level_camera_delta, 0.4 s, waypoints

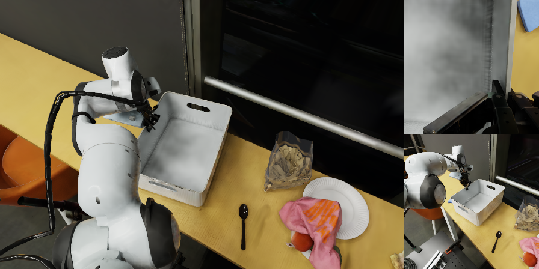R -210 777 586, 8 100 0, -94 7 34, 6. Camera 918, -1 81 58, 100 1 0

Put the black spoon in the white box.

R508449497500500500539
